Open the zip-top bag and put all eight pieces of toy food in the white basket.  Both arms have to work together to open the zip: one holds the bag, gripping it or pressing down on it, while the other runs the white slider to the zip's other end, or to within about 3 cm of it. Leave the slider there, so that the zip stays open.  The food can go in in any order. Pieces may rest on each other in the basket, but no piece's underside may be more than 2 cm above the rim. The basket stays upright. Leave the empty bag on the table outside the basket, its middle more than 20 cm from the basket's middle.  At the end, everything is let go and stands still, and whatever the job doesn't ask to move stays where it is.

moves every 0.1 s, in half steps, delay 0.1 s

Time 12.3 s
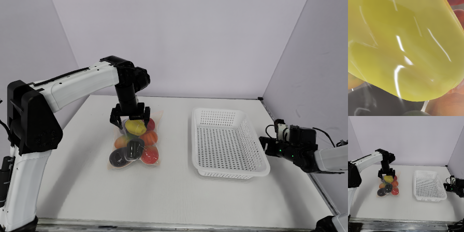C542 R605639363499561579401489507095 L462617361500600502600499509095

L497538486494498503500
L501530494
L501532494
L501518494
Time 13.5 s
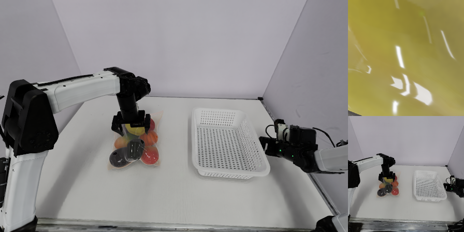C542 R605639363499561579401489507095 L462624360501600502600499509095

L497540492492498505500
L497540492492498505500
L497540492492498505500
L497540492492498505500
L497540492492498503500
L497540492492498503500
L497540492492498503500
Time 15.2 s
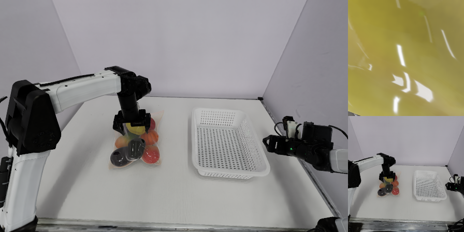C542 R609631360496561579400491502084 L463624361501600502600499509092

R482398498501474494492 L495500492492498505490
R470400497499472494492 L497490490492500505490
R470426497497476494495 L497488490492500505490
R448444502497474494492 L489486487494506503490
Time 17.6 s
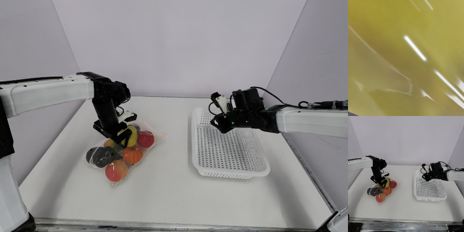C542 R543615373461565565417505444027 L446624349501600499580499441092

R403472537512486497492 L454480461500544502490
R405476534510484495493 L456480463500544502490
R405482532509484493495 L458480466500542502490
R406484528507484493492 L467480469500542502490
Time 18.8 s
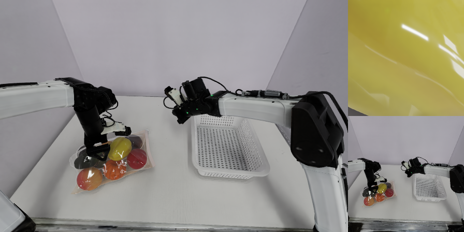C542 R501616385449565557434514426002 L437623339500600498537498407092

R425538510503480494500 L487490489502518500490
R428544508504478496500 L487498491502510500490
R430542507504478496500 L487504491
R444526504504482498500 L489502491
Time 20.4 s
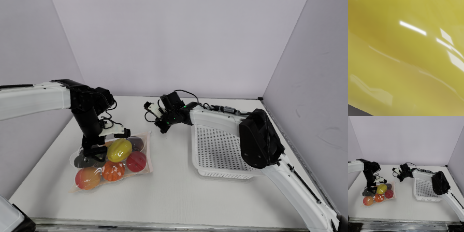C542 R481636390445568547451519415000 L437624339502600501530500404092

R479486494502494504500 L489524493496502504490
R481482496504494504500 L489524493496502504490
R481482496504494504500 L489524493496502504490
R481482496504494504500 L489524493496502504490
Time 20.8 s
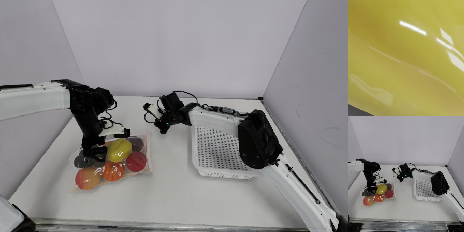C542 R481637390445569547451519415000 L437624339502600501530500404092

R483484496502496504500 L489524493496502504490
R487490495 L489524493496502504490
R496500496 L489524493494502505490
R502506500 L489524493494502505490
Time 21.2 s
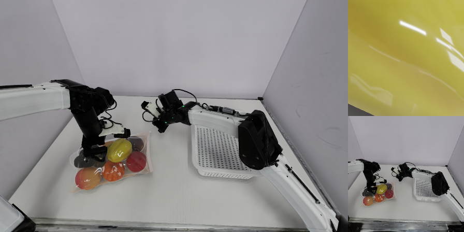C542 R478634389442567547453519414000 L437624339502600501530500404092

R504506502 L489524493494502505490
R504506502 L489524493494502505490
R504502504 L489524493494502505490
R504500504 L489524493494502505490
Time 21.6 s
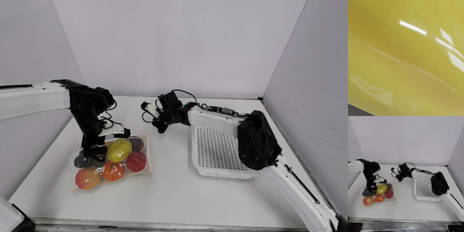C542 R478635389442567546453519414000 L437623339502600501530500404092

R502500504 L489524493494502505490
R502500504 L489524493494502505490
R502498504 L489524493494502505490
R502498504 L489524493494502505490
R502496504 L489524493494502505490
L489524493494502505490
L489524493496502504490
L489524493494502505490
L489524493494502505490
R500520502 L489524493494502505490
R503544506 L489524493495502507490
R497556506 L489524493495502507490
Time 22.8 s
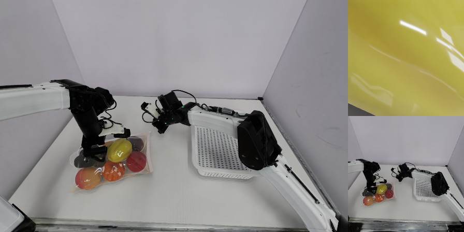C542 R478635389442567546453519414000 L437624339502600501530500404092

R492568505 L489524493495502507490
R488566497 L489524493495502507490
R483548492 L489524493495502507490
R480520484 L489524493495502507490
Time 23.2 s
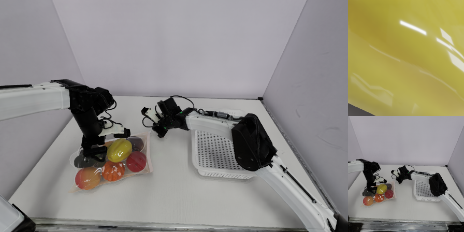C542 R478644389444569545453518413000 L437624339502600501530500404092

R476496478507498505500 L489524493495502507490
R476486466507496505500 L489524493495502507490
R485486453504492504500 L489524493495502507490
R490482449502492502500 L489524493495502507490
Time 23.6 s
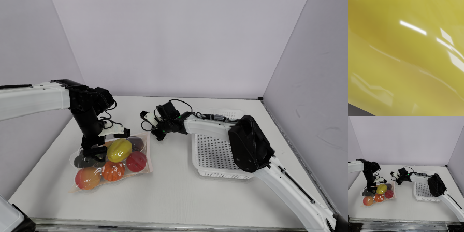C542 R476647387442568546454519413000 L437624339502600501530500404092

R488480443500490500500 L489524493495502507490
R481478436500488500500 L489524493495502507490
R476476430500484502500 L489524493495502507490
R477472418500480502500 L489524493495502507490
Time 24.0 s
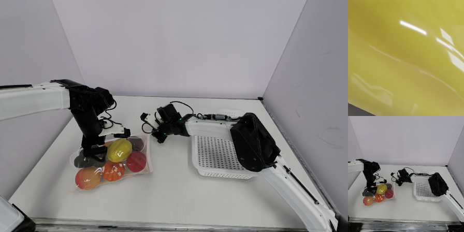C542 R477647384442568545455519413000 L437624339502600501530500404092

R476470408500476502500 L489524493495502507490
R477464394499482510500 L489524493495502507490
R477458382498488518500 L489524493495502507490
R478450374498492522500 L489524493495502507490
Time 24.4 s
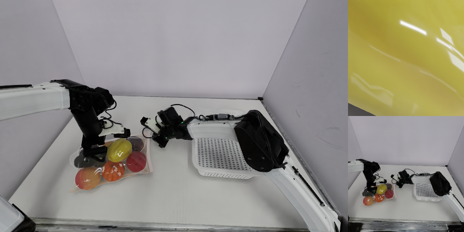C542 R479647375442569542458519411000 L437624339502600501530500405092

R479444376499496524500 L489524493497504506490
R488438389500500522500 L489524493495504507490
R495430402504502520500 L489524493496504504490
R493430432506502517500 L489524493496504504490
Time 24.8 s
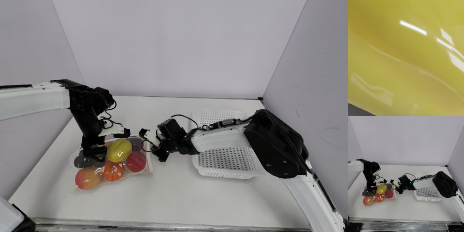C542 R479647357438569537461514409000 L437624339502600501530500405092

R495426436508498517500 L489524493497504506490
R497426434508496517500 L489524493497504506490
R497432436508494515500 L489524493495504507490
R500434430507492513500 L489524493495504507490
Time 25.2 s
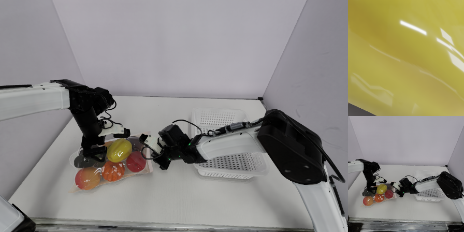C542 R480643347437568536461513409000 L437624339502600501530500405092

R502436429507490513500 L489524493497502506490
R505438419507492513500 L489524493497502506490
R509440417505494513500 L489524493497502506490
R508448443505498513500 L489524493495502507490
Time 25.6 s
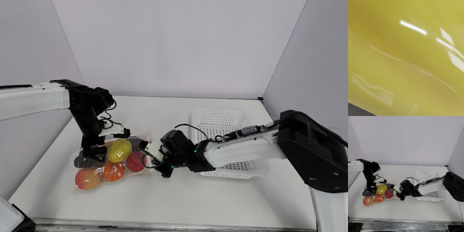C542 R482639336435568534466513407000 L437624339502600501530500404092

R505454469505502513500 L489524493495502507490
R512452497505502512500 L489524493497502506490
R523448510505502512500 L489524493497502506490
R533442509511498507500 L489524493497502506490
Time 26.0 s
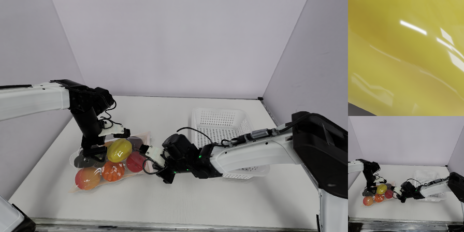C542 R483637331433567533467513406000 L437624338502600501529500404092

R539442506516496500500 L489524493497502506490
R542454494525488489500 L489524493495502507490
R542472479532482476500 L489524493497502506490
R543490467537478466500 L489524493497502506490
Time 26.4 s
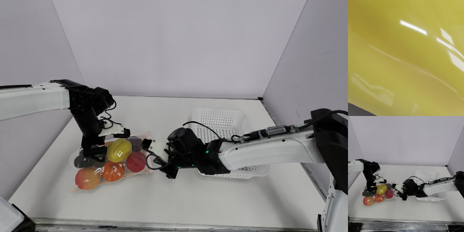C542 R486629332431564535470519407000 L437624338502600501529500404092

R544496463540478461500 L489524493497502506490
R537496456542476459514 L489524493495502507490
R535494456544476459506 L489524493495502507490
R532492462546476459509 L489524493497502506490
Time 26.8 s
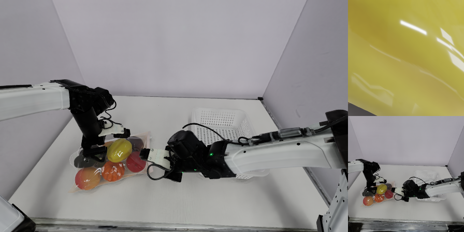C542 R488627327436567538485537408005 L437624338502600501529500404092

R530492465546476459500 L489524493497502506490
R524492465546478459515 L489524493495502507490
R520488466546478461510 L489524493497502506490
R515480468546478463515 L494510497498500502490
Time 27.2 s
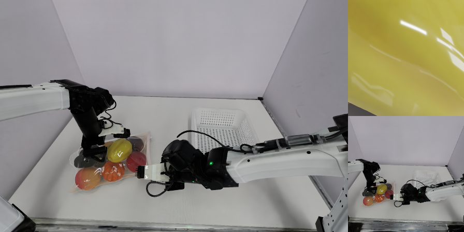C542 R489628321443570543505555416016 L437624339502600501529500404092

R509474471548478465510 L500498502502498498490
R502470480548478465516 L492486503504498485490
R496472484549478467510 L483476506507496475490
R493482493547482467515 L475468507510496465490
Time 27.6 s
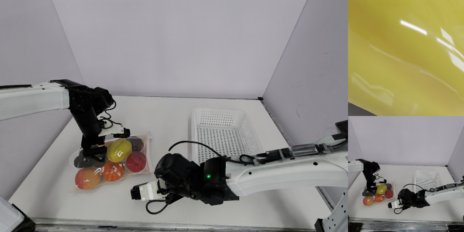C542 R489627315448570549526567430034 L436623339504600501530500405092

R496498500541484467509 L477462507512496462490
R498512504535488470506 L484462504510500465490
R505514506527492475500 L498468498509504469490
R503508508524494479510 L504470496507506471490
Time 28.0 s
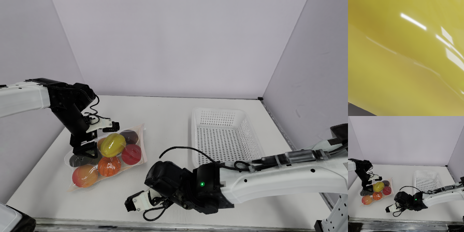C542 R486626313451568555540573445046 L430621340516598505536499407092

R499504506522494482510 L503470494507506473490
R494502505522492484506 L502470496507504473490
R496506502522492482500 L500468496509504471490
R496508502522492482500 L500468496509502471490
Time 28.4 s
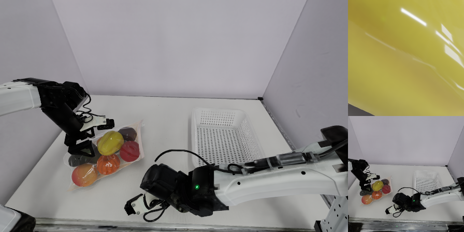C542 R485627314454567558548574453055 L429619340525597507536497407092

R496504502519494488500 L504472496509504475490
R498500504515498492500 L510474497508504481490
R502496504512500495500 L516478496506506485490
R502494502510502499500 L516478496506506485490
